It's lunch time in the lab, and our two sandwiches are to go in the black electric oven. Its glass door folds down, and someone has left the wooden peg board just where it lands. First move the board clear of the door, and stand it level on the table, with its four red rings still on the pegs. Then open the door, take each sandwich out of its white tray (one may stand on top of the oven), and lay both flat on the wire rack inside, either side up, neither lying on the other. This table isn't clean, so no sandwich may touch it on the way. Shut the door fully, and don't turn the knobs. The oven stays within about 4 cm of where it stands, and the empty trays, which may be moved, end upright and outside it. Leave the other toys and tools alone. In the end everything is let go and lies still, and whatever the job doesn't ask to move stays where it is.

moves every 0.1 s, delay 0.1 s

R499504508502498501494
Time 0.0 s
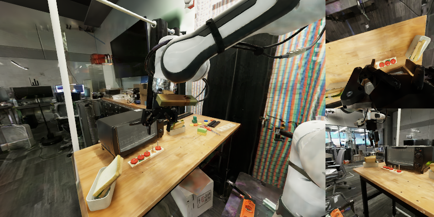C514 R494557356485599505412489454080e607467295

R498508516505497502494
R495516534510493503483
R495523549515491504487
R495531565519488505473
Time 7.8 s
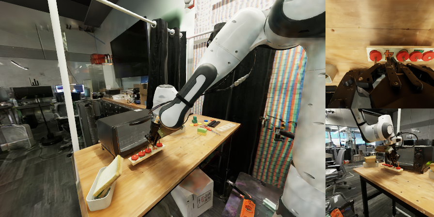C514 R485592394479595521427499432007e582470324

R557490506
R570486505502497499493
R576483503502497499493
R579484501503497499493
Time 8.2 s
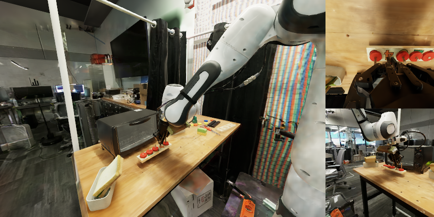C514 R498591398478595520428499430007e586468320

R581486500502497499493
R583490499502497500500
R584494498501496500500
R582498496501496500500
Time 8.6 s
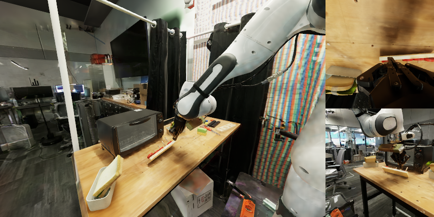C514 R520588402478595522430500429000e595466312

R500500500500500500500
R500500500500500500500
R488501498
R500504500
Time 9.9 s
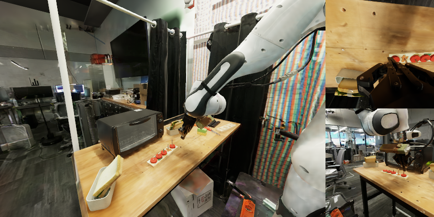C514 R526588403478595522430500428000e598466310

hold
R489497497500499500522
R479495495500499500522
R461491492500497499523
R448489490499496499514
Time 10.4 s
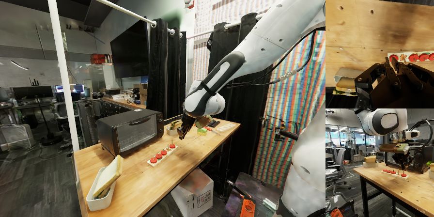C514 R520586402477595523432501427023e597466311

R448494489498496499507
R453501490497497498500
R468515493497498498500
R480527496498499498500
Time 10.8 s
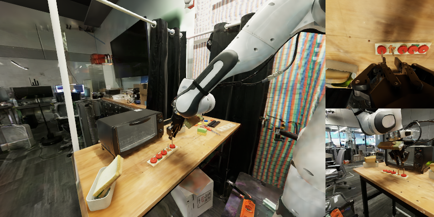C514 R507586399476595521434500425027e592467315

R489534499
R493536501
R494533501
R495530500
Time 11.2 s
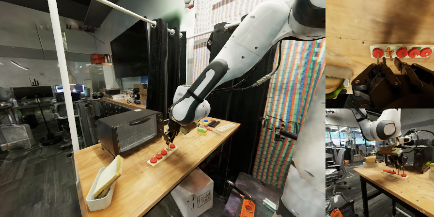C514 R506595399477595520434500425027e588468320

R496519500
R497510499
R497503499
R498501499
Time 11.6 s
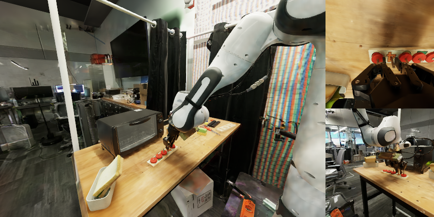C514 R505600399477595520434500425027e585469324

R498501499500500500473
R498501499500500500472
R499502499500500500476
R500502499500500499485
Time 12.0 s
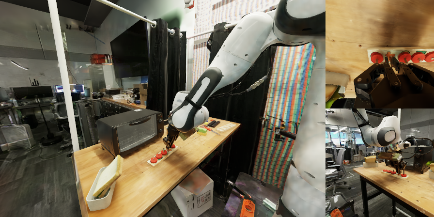C514 R504600398477595520434500425007e585469324

R501501501500500499493
R502501501500500500493
R504493499499500500493
R506485497
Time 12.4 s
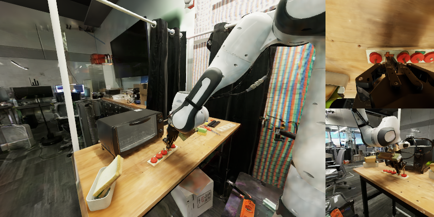C514 R504600399477595521434500425006e585469324

R508479494
R509472491
R507474491
R506478491
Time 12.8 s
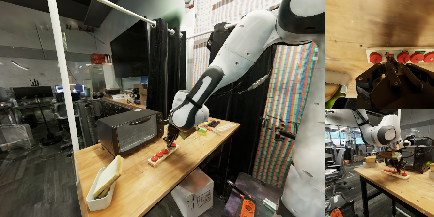C514 R505597399478595520433500426006e586468322

R506484491
R506489491
R506491491
R505492493
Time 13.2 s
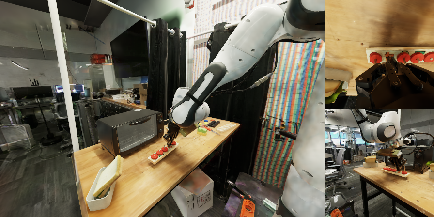C514 R506595398478595520433500425006e588468320

R504493494
R502496496
R501499498
hold
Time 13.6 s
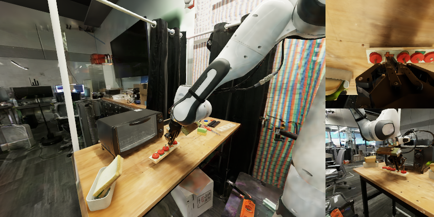C514 R507593397477595520434500425006e590467317

R498502500
R498502501
R498501502
R498501502
R498501502
R498501502
R498501502
R499501502
R508499503
R517496505
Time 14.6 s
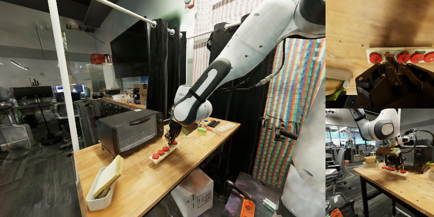C514 R507593396477595520434500425007e590467317

R536492506
R552487505
R565485503501501499493
R571484501
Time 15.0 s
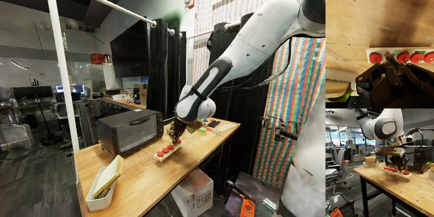C514 R518592401478596519433499426007e594466314

R573489499
R573494498
R562501497
R550505496
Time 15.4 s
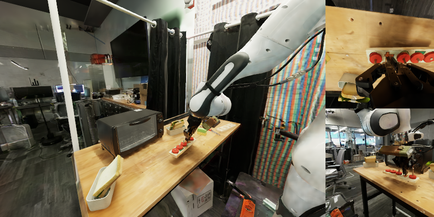C514 R540591403478596520432500426007e602466308

R531511495
R517514495
R509514497
R504514499
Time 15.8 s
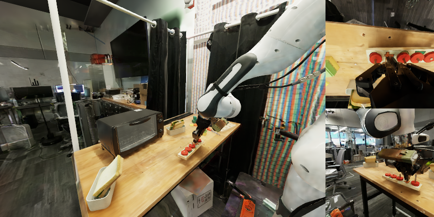C514 R545594401478596519433499426006e604466307

R502513501
R502513503
R502512503
R502511503
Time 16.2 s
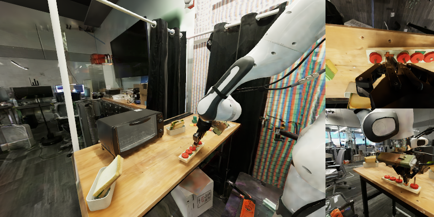C514 R545598401478596519433499426006e603466309

R502509503
R502508503
R502506503
R502504503
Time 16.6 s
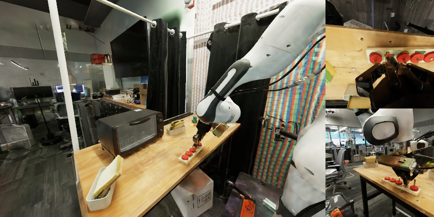C514 R545600401478596519433499426006e602466311

R502503503502500500521
R502502503502500500521
R502502503502500500520
R502502502502500500511
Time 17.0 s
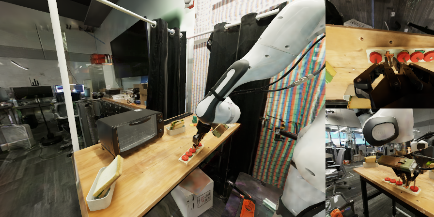C514 R545600401478595520433499426025e602466311

R502502500
R502502499
hold
hold
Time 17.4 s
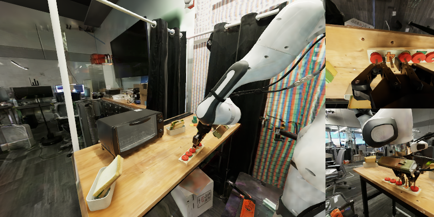C514 R546600401478595521433500426028e602466312

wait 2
R500489500
R500478500
R495461500501498499500
R491447498503497498500
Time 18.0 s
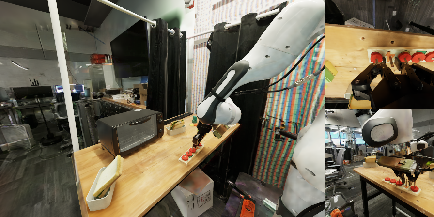C514 R545598402477595521434501425028e603466309

R476443494509491493500
R464445490515485489500
R452451486519480485500
R445457485522478483500
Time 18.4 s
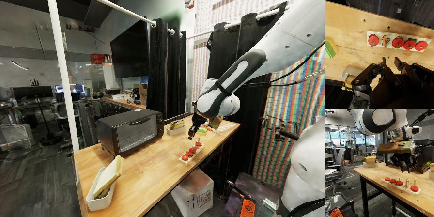C514 R531581399480592533450519416028e604467298

R443460487524477482505
R443461491525477481505
R443461494526476481507
R442460496527476481500
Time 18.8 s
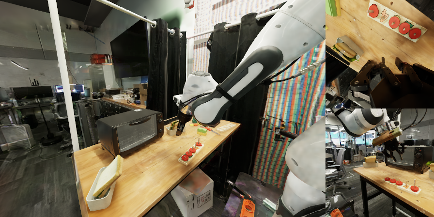C514 R514572394483586548477544413033e600468292

R441459497528477482500
R440459498528477482500
R439459498528477482500
R438458499528477483500
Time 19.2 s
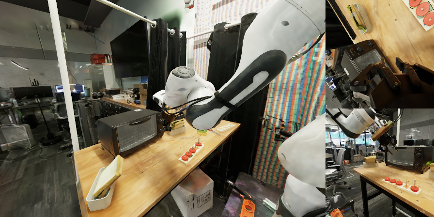C514 R494562391480574564511567426034e593469288

R441460500527479484505
R443462501525480485505
R455470503520486489500
R464476504515490492500
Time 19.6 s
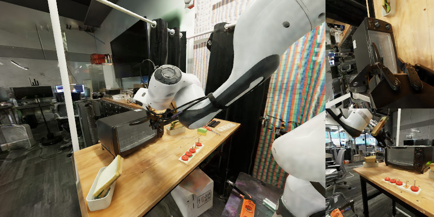C514 R478552387472560575538579451039e587470286

R478484507510495495500
R488489508506499498500
R494493508504501499500
R496494508503502500500
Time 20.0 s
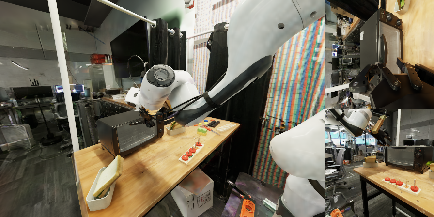C514 R473549387470557577543580458039e585471286

R496495507503502500500
R496495507503502500500
R496495506
R497497504
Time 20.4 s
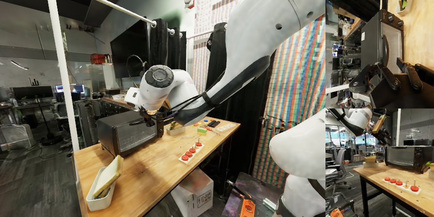C514 R472548389471555579543581460039e584470287

R499499502
hold
hold
hold
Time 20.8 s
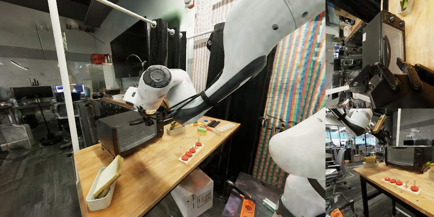C514 R472548389471555579542581459039e584470287

hold
R498505505
R496509511
R493515520
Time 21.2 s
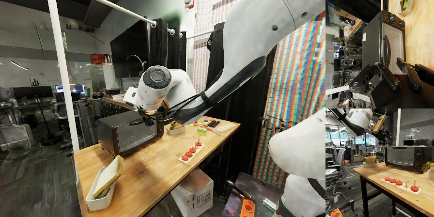C514 R472549390472554579543581460039e582470289

R490520527
R487522531
R485523532
R485519527497498501500
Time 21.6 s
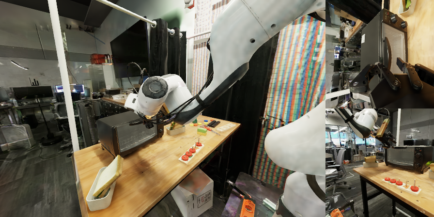C514 R470555399473552581544581462039e578470298

R485515521496498502500
R489507512496498502500
R493502505498499502500
R496500499
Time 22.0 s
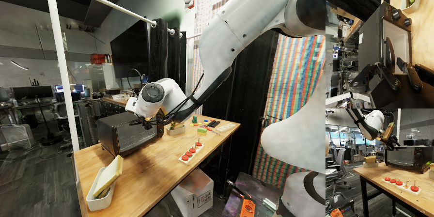C514 R467559405471554579543581460039e576470309

R497502496
R499503495500500499460
R500503497500500499460e500500501
R501503499500500499464
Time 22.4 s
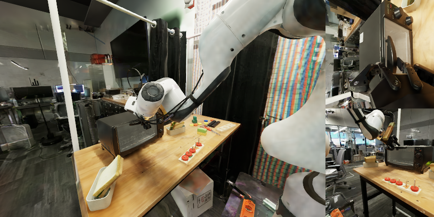C514 R467559404471554579543581460026e576469311

R499499501500500500473
R499499501499499500473
R499499501499499500473
R504498496500499501490
R508501493
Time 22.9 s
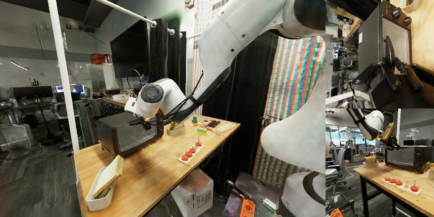C514 R467559404471554579543581460026e577469311

R515503485502499503490e506498477
R522508478504500505490e496504448
R529513471507500507490
R534518467509500507490
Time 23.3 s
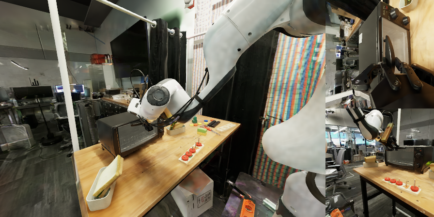C514 R470560401467550580538585463027e579469306

R537522464509501506490
R533522468506501504490
R528521472503500501490
R516514483498499496540
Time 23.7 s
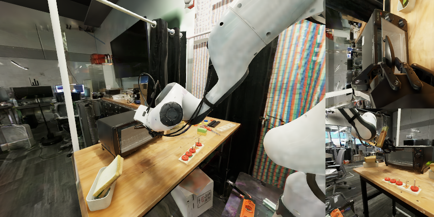C514 R476562396465539585530591470027e576471293

R505507493494498492540
R495501502489498488540
R488493511487499487535
R482492516485499486526
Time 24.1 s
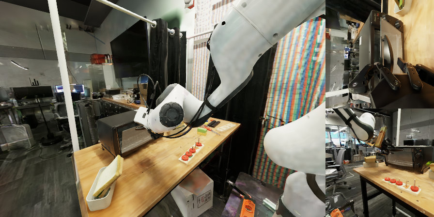C514 R475561396470547583538585465056e577471294

R480495518483498485518
R485508515483498485509
R488518510483497487500
R493525504484497489500
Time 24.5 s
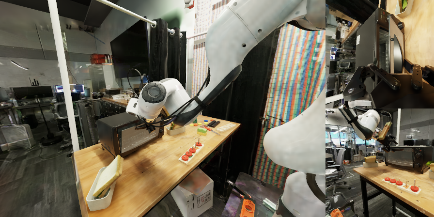C514 R472560400477558578548577457070e580469307

R497530499485497492500
R498525496488497494500
R498519494492497496500
R503514487496497497500
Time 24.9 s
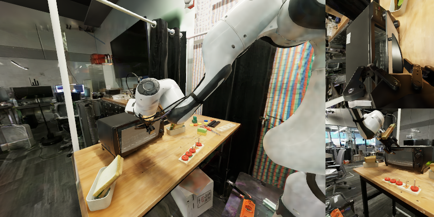C514 R472566401480568571551569449070e584469322

R510512481498497497500
R523516472499498496500
R537520467500499494500e481499402
R546522467502500493500
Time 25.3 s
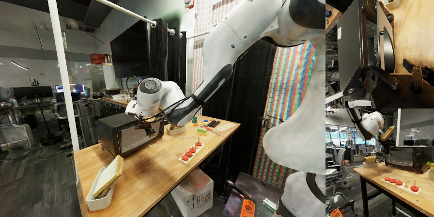C514 R473570395479572566553565446070e583469317

R551526463501500492500
R551535462497500491500
R549541463494499491500
R544547467491499490500
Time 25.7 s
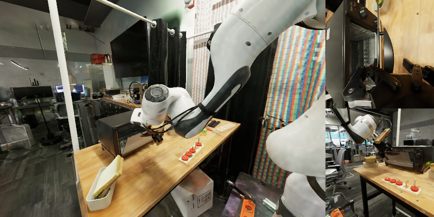C514 R486579384486574565558559445070e581469301

R539552470489499489500
R533554476488499489500
R529555479487499488500
R523550484487500488500
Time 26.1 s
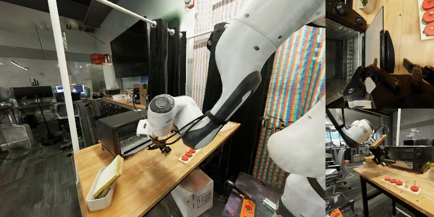C514 R492589378492579561563551441070e582468302

R518544488488499490500
R511532492490500493500
R507522494492500496500
R505514495494501498500
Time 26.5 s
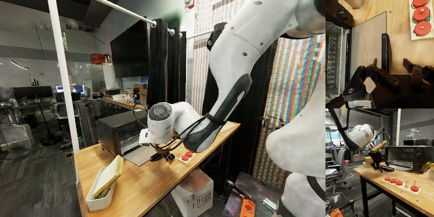C514 R496599376498584554567541438070e582468313

R504509496496500499500
R503507497
R503505497
R503505497
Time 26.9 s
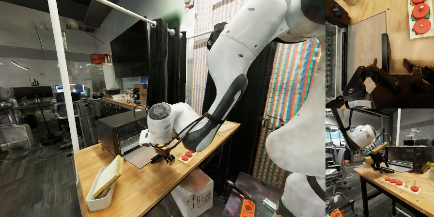C514 R496599376498585553567540437070e582468317

R503505497
R503504497
R503503498
R502503498
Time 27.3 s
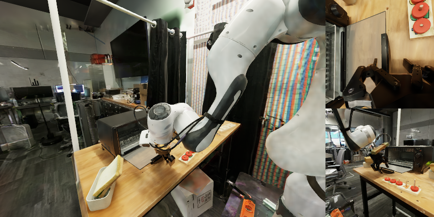C514 R496600376499585552567540437070e582468318

R502502498
R502502499
R502501499
hold
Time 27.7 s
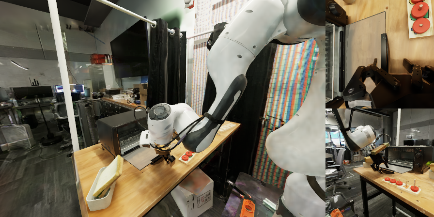C514 R497601375499586552567539437070e582468318

hold
hold
hold
R499498501
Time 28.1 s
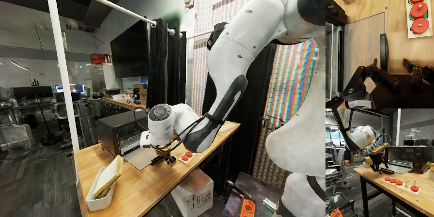C514 R497601375499586552568538437070e582468317

R499498501
R499498501
R499488502
R498478502
R498459505
R498442508505500501500
R500434518507501501500
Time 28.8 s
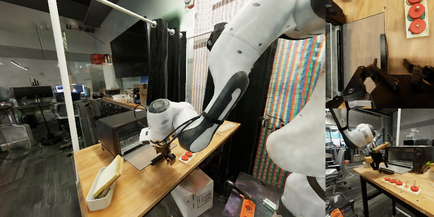C514 R497596375501589546567534434070e582468308

R504432525508502501500
R515444542508506500500
R522455556506509499500
R528468569504512498500
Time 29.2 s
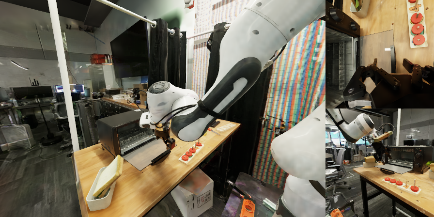C514 R500579385502584554564540435070e585468296

R530477577503514498500
R530481583503514498506
R527485584502514498506
R525487584501515499507
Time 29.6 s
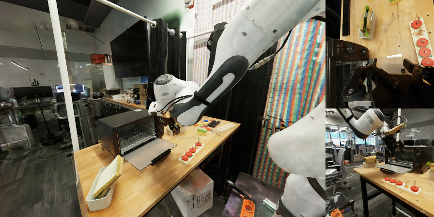C514 R512573408512581557557542429076e584468303

R522487584501515500500
R518489579501515501500
R515490574501514502500
R509493559501511502500
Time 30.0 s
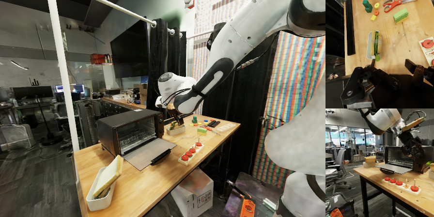C514 R521569432521580557548542423079e586468319

R506495546501509502500
R501498529501507501500
R498498516501505501500
R497498509501504501500
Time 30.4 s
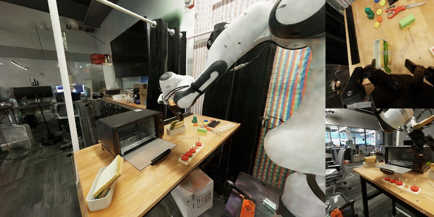C514 R523568442523580555543543421079e589470330

R497497506501503500500
R498497505501503500500
R498497504501503500500
R498498504
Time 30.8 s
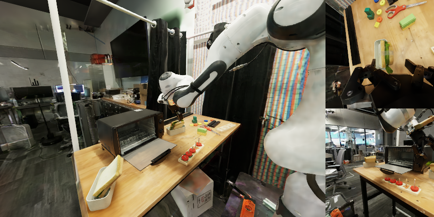C514 R523567442523580556542543420079e589470332

R498500503
R500501502
R500501502
hold
